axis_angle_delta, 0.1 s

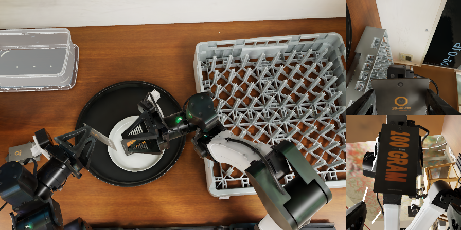R 222 102 241, -34 94 3, -10 0 -99, 78. L 238 201 249, 81 -57 -16, 19 0 98, 49. Camera 23 -7 900, 37 1 -93, -3 -100 -2

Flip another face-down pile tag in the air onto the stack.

right position: -1.4 2.2 0.3; rotation: -0.11 0.99 0.02 2.1; gripper: 7.8
left position: -2.3 -2.7 -0.7; rotation: -0.12 -0.37 -0.92 9.4; gripper: 4.6
